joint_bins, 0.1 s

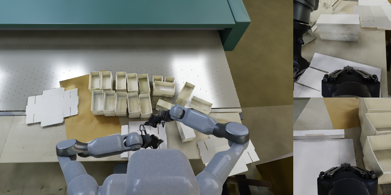R joints 15 43 -79 89 50 -11 -37, 454 -10 9, -1 67 -74, 100 2 1, 0. L joints 12 -56 58 -111 -53 41 -8, 333 -138 20, 21 -68 -71, -96 -29 0, 0. Camera 21 2 1242, 47 -3 -88, -2 -100 2

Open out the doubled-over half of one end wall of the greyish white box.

128 128 128 128 128 128 128 0 122 128 136 129 124 122 125 0
